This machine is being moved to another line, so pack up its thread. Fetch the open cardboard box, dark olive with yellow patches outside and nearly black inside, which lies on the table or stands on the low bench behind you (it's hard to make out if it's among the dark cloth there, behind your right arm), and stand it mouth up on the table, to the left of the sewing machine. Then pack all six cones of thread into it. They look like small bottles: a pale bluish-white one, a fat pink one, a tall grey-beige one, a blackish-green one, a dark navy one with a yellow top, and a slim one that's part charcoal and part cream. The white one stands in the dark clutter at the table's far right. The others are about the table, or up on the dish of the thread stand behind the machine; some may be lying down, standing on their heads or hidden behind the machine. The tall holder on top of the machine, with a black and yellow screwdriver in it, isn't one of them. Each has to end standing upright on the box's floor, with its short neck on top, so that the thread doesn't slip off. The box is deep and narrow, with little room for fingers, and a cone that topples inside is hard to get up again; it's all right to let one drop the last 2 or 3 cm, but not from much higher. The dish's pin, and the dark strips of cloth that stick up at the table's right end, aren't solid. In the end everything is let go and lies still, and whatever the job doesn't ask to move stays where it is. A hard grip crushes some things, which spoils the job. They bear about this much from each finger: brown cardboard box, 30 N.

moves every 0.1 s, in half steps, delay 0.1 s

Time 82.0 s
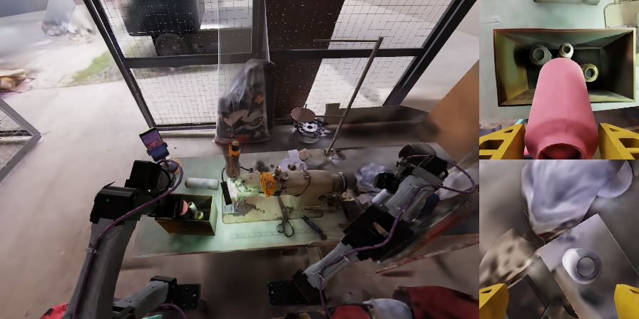C550 R652669355526584547589499454069 L443644321505591540600497495047

R517526474488516514500
R517528474487516512500
R510526470487514512500
R508522471487512512500
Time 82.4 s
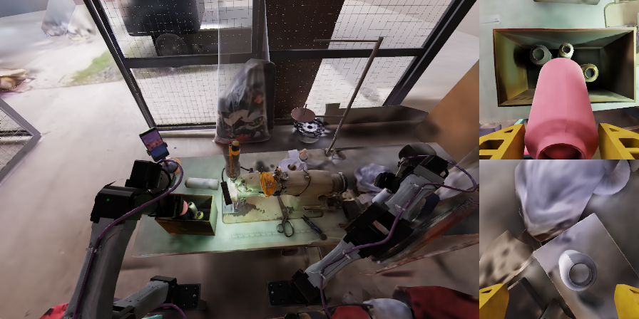C550 R654671355526586545587499451069 L443644321505592540600497495047

R504518471489510510500
R504516471491510509500
R502518471491510509500
R502518471491508509500
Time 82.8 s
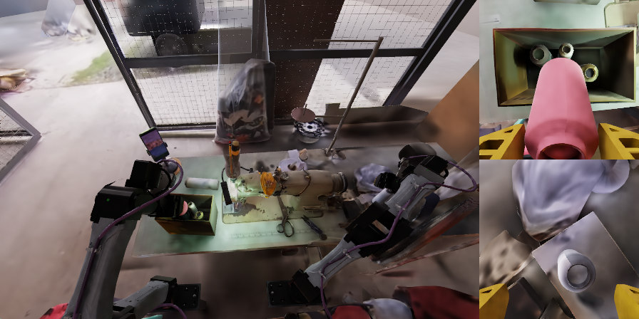C550 R654671355525586544587500451069 L443644321505592540600496495047

R502516473491508509500
R500512484493504507500
R499506492497502505500
R496502499
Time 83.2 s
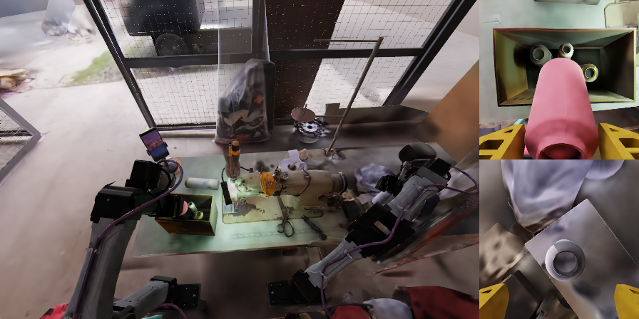C550 R655673352524589540585501447069 L443644321505592540600496496047

hold
hold
R500498502
R500496502
R500496502
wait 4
R505502503 L500504502498500500490
R507506505 L501506504496500501490
R512516511 L499518508490500501490
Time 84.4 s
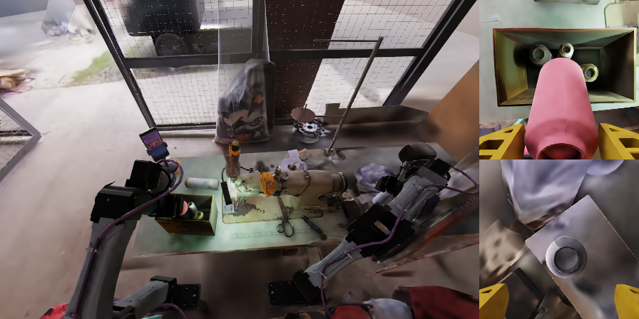C550 R655674351523589539585501447069 L443644321505592540600496496047

R516528516 L500530512484500502490
R519534518 L500538514478500501490
R519534520 L500542514476500501490
R517524520 L500552514470500502490
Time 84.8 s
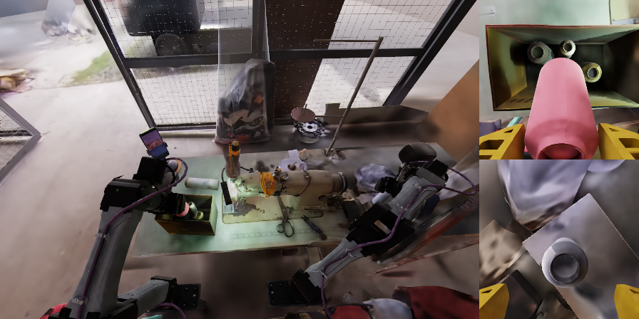C550 R656677352522590538585502447069 L443649324504595532600497496047

R515516520503500494500 L502562514466502503490
R515516518 L502574514462502503490
R513522518 L502578512460502503490
R512530516 L501580508468502502490
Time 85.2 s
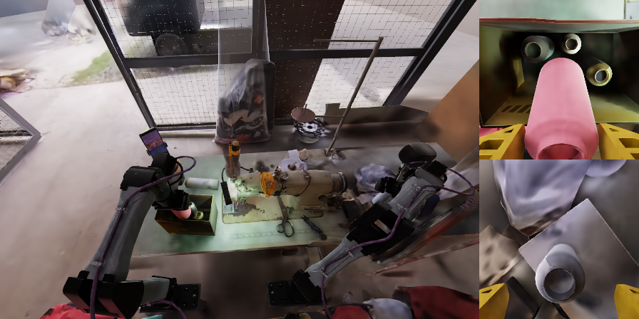C550 R657678353523589539585501447069 L443659328502599516600498497047

R510536515 L503580504476502501490
R506534513 L502572500486502500490
R503528510 L502562502494502501490
R501522510 L503550504
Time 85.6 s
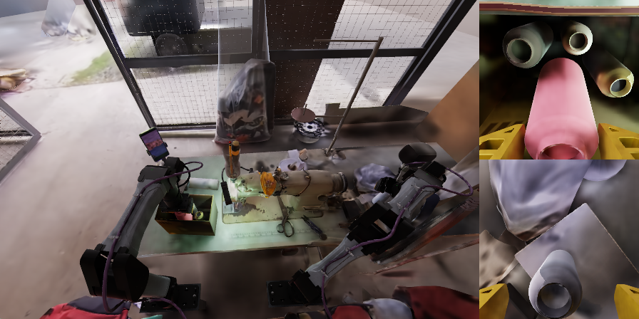C550 R659680354524588540585501447069 L443672328501600503600499497047

R499524508 L505542505
R499524508 L505532505
R499524508 L505528503
R499520506 L504524499
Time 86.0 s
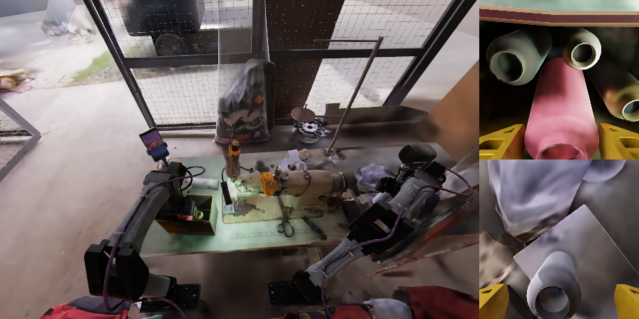C550 R659681354525588540585501447069 L443679329501600503600499497047

R497516506 L504520497
R497508506 L504518497
R499500504 L503518495
L503520494
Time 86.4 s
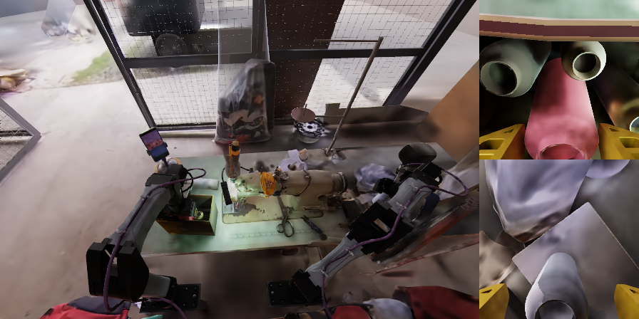C550 R659683355524589539585501447069 L443682330501600504600499497047

L503520492
L503514494
L503508494
L503504494
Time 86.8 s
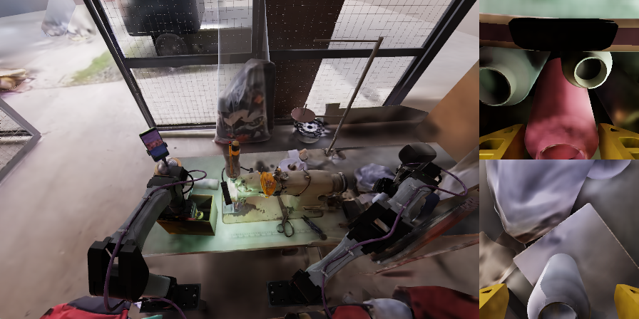C550 R659683355524589539585501447069 L443684330501600504600499497047

L503504492
L503504490494502499490
R500496498 L501504490494502499490
L501504492
L503504494
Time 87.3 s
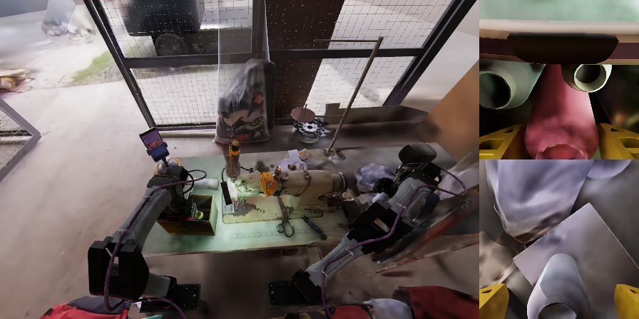C550 R659683355524589539585501447069 L444685330501600505600499497047

L503502494
L501500494
L501500494
L501500494
L501500494
L501500494
L501500496
hold
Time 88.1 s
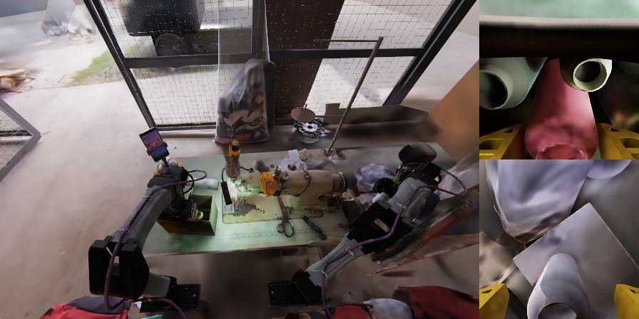C550 R659683355524589539585501447069 L444685330502600504600499497047

hold
hold
hold
hold
R500498500500500500460 L500500500500500502514
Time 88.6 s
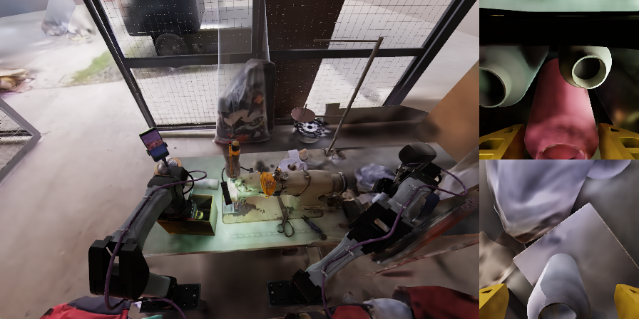C550 R659683355524589539585501447069 L444685330502600503600498497047

R500498500500500500460 L498500500500498500508
R500498500500500500460 L498500500500498500507
R500498500500500500466
R500498500500500500467
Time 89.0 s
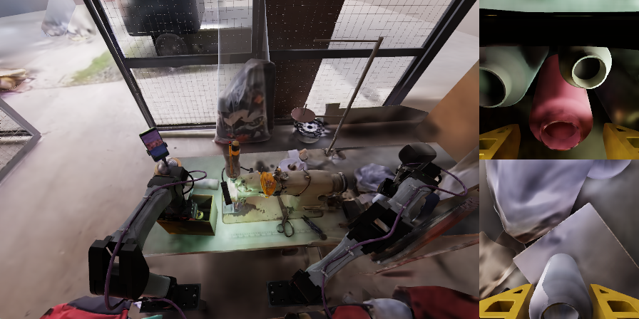C550 R659683355524589539585501447033 L444685330502600503600498497055

R500498500500500500467
L500488500
L500476500
R500488500 L498446498
R500480500 L498416502
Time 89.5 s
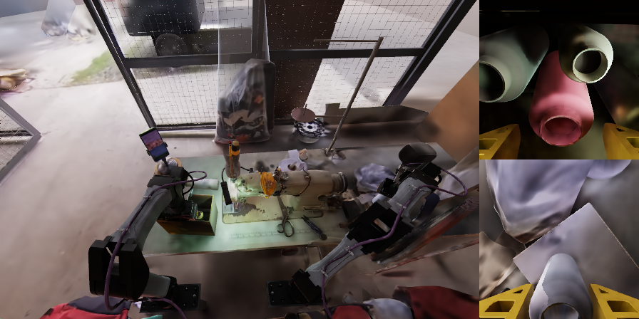C550 R659683355524589539585501447033 L444684329502600501600499497055

R500478500 L498422502
R494464499 L497416494504500501500
R483458494498498502490 L494412487504498499500
R462450485497496506490 L477416509514486496500
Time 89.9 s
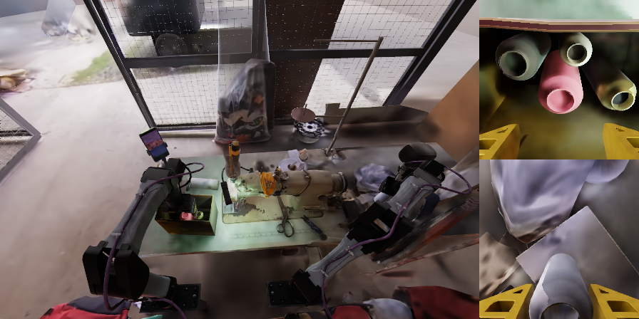C550 R658679355524589540585501447033 L444672330502600504600498497055

R443446480497494508490 L460432532521476493500
R422448474497490510490 L444456548525466491500
R409436470499488508490 L442462562529462488500
R399428471501486506490 L446466578532460486500
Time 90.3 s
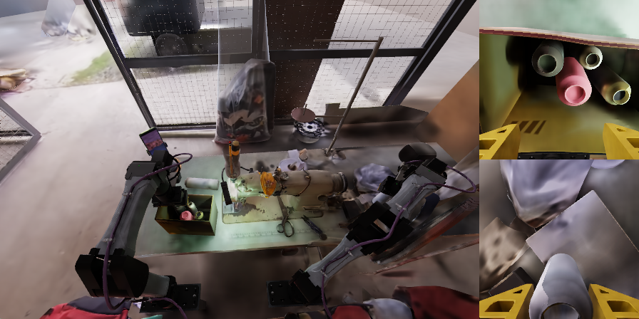C550 R653675351520591536585503447033 L437664333503599511600496508055

R398430476503484506490 L446468590536458485500
R398442478503484508490 L445472598538458485500
R398452478503484510490 L443472603540460484500
R396456478504482512490 L451470598539464487500
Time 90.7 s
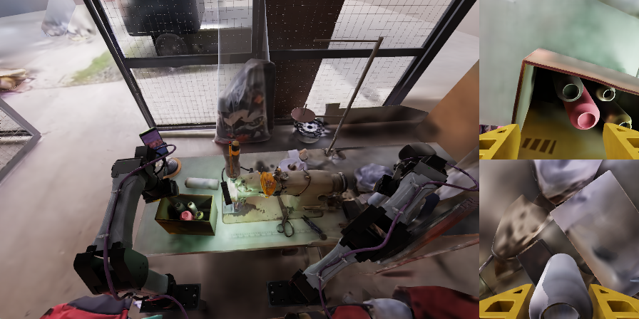C550 R640666346517592536586504450033 L428662341506598521596488527055

R394456478504482512490 L456468591537468489500
R392454478506482511490 L461468582535472491500
R390456477506482511490 L466468573533476491500
R390458477506482513490 L467468567531478494500
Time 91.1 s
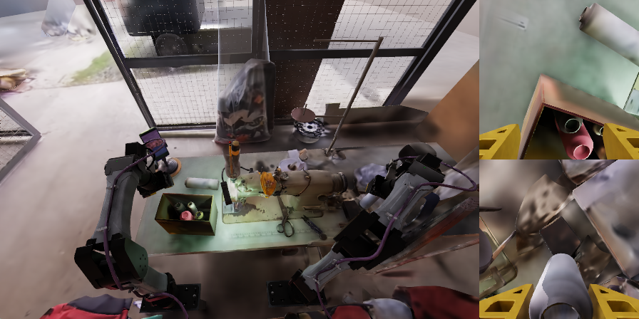C550 R628661342512592536588506453033 L422661349508595531590480539055

R392460476506482513490 L470468565529480494500
R390462479506482513490 L472468560528482496500
R388466477506482513490 L473470556526484496500
R386466477506482513490 L475470552524486499500
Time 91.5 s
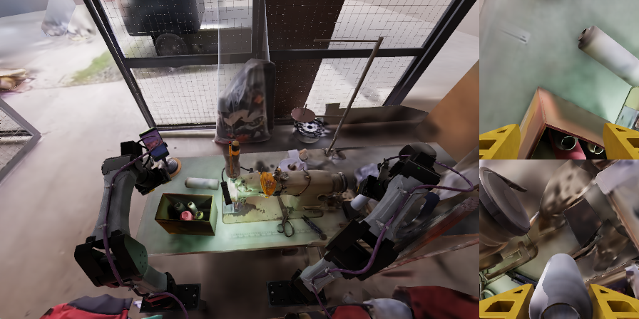C550 R615655338508592537590509458033 L420661354508593537586475545055

R386464481508484515490 L474470550524486499500
R387464483508486515490 L474470550524486499500
R387468485508486517490 L473470550524486499500
R385470487509488519490 L476470548522490499500
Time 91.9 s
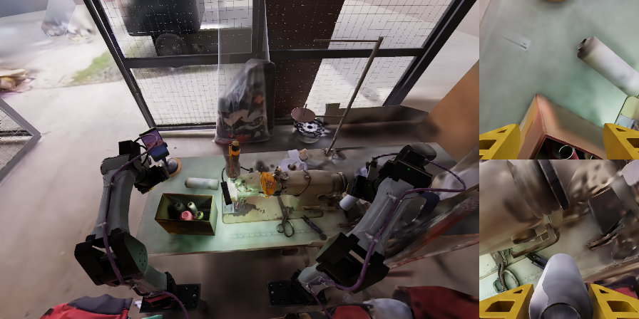C550 R601649336504592540593512465033 L418661356507592539583473548055

R386470489511490519490 L482470543520492499500
R388470493511490521490 L485470538520494501500
R388470493511490521490 L487470536518494502500
R390470495511490521490 L486470534518494502500
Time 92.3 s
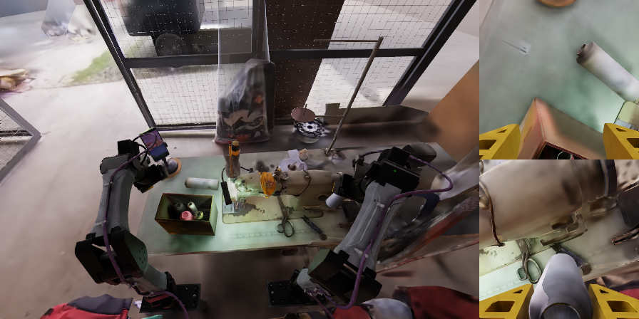C550 R586644335498590543594516471033 L417661357507591540582472549055

R390472493511490521490 L486472534518494502500
R390470493511490521490 L488476530516496502500
R390470495511492521490 L491484521512498502500
R393470496511492521490 L494490513508498501500
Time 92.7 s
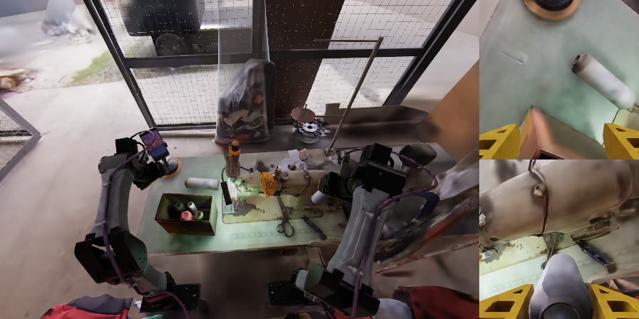C550 R571639335491588548595521478033 L416658360506589546581469549055

R395470496513492522490 L497496506
R398468496513492522490
R401466497513492520490
R401466501515492520490
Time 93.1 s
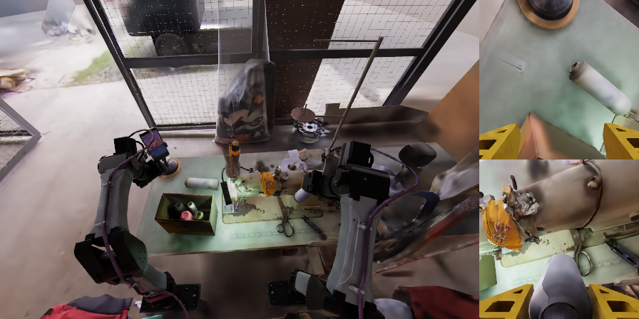C550 R556634334483585551595528484033 L415657362506587549581468549055

R404462505515494520490
R410456508519496518490 L501502496
R415454510520496515490 L501502496
R419448513522498515490 L501502496
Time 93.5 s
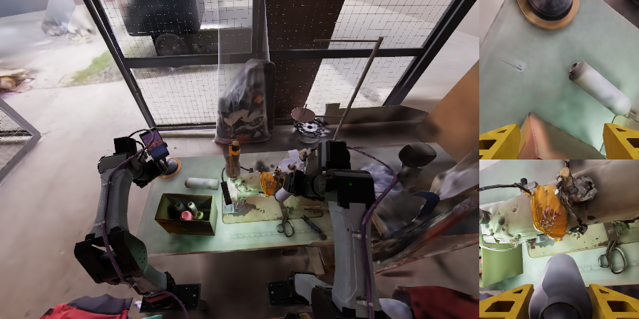C550 R539631333472582550593536493033 L415657362506587549581468549055

R419444515526498515490
R419440515528498516490
R419438515528498516490
R420436517529500518490
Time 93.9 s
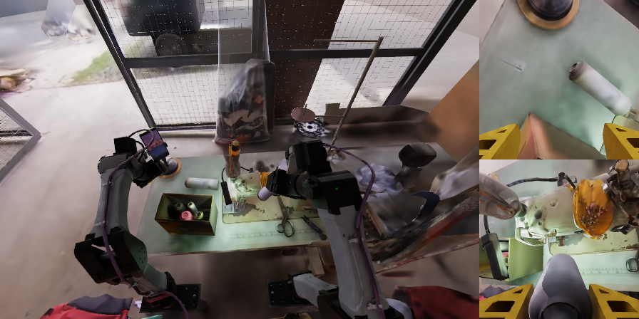C550 R525628333465578552591541500033 L415657362506587549581468549055

R418434519529500518490
R416436523529500518490
R415440526527502519490
R414446532527502519490
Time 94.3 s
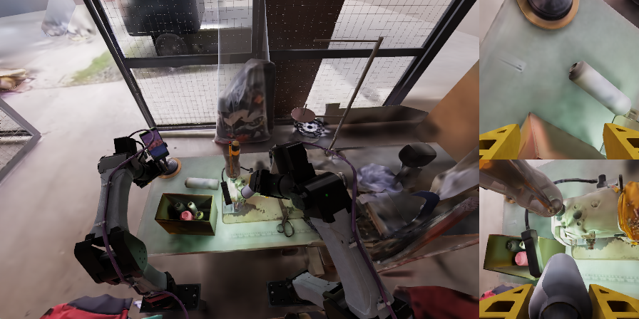C550 R511623331457572555588546509033 L415657362506587549581468549055

R410450532527502519490
R408454535527502519490
R406458535527502519490
R406470537526504517490
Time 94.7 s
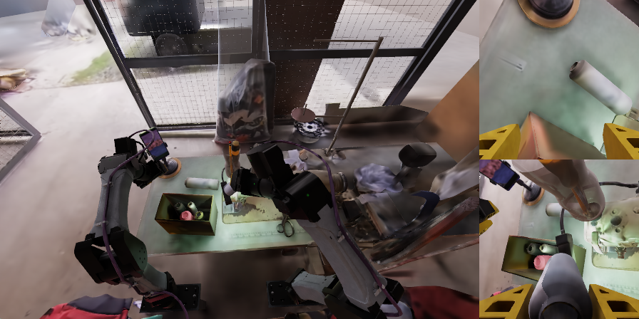C550 R497621332452567557586548515033 L415658362506587548581468549055

R406482537524504515490
R412502538521504509490
R415520540519506504490
R421534539516508500490
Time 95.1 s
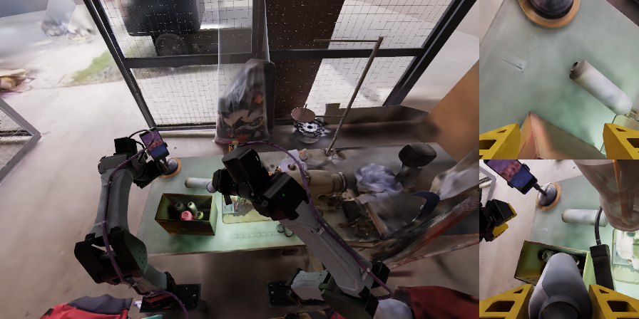C550 R484622334450562560585549520033 L415658362506588548581468549055

R422538537514508498490
R430540536509512495490
R436538535507514493490
R446534532505516491490
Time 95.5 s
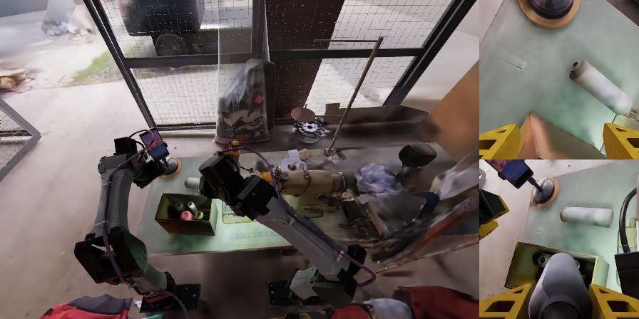C550 R473632337455566560588542520033 L415658362506588548581468549055

R453522527503516492490
R465504521503518492490
R478504513499520490490
R489510506496520486490
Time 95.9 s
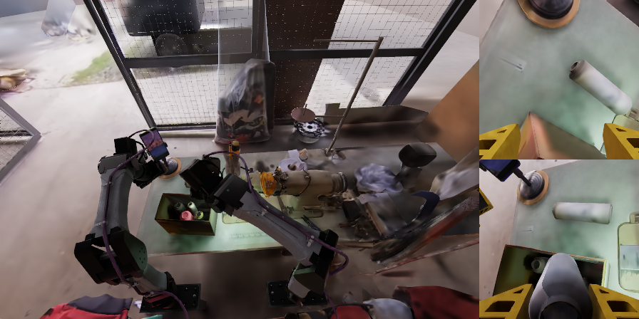C550 R466639340463570561592536514033 L415658362506587548581468549055

R496516501494520483490
R500518498493518481490
R503516495495518480490
R507516493495518478490
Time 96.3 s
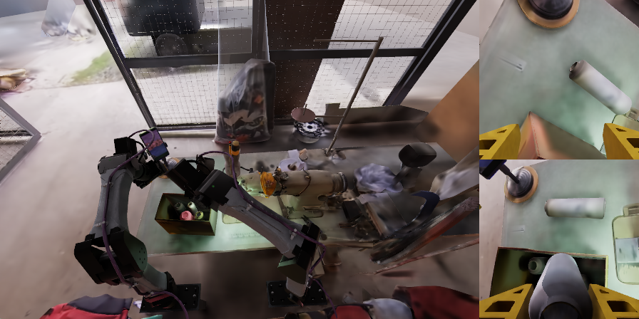C550 R463641340472575559595530506033 L415657362506587548581468549055

R507516491495516478490
R509514491495516478490
R513516490495516478490
R513512494498512482490
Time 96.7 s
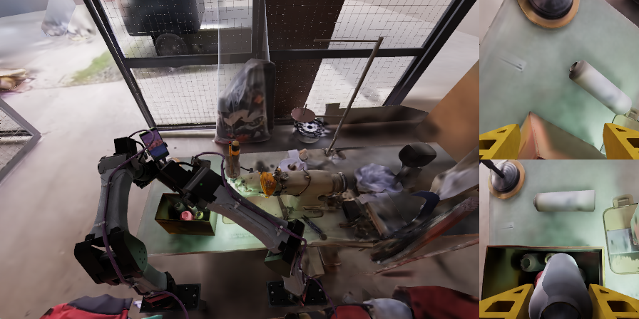C550 R462643338481580557597523499033 L415657362506587548581468549055

R516510496500508488490
R516508500503506490490
R510504501505504491490
R510502503505504493490
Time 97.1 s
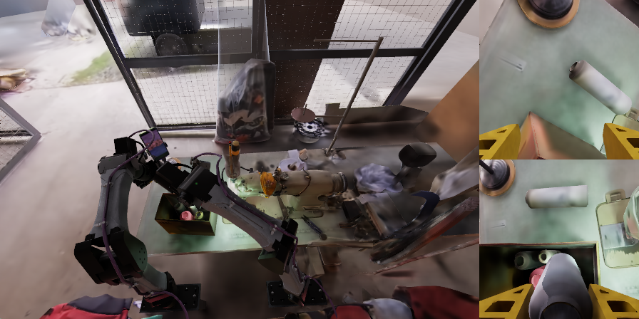C550 R462644338486582556598520496033 L415657362506587548581468549055

R508502503505504493490
R506504501503502494490
R504504501503502495490
R502504500
